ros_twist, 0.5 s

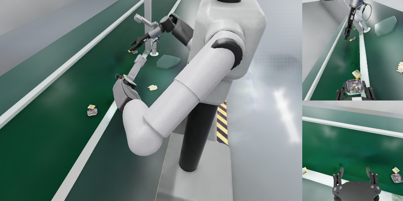R 468 -327 140, 80 20 -57, 25 -97 1, 70. L 427 -64 82, 42 -80 -43, -80 -12 -58, 50. Camera 65 684 663, 20 -71 -67, -96 -27 0

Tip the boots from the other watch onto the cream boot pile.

right_twist: {linear: {x: 0.000, y: 0.000, z: 0.000}, angular: {x: 0.00, y: 0.00, z: 0.00}}
right_gripper: {position: 0.070}
left_twist: {linear: {x: 0.216, y: 0.067, z: -0.093}, angular: {x: -0.56, y: 0.92, z: 0.71}}
left_gripper: {position: 0.040}
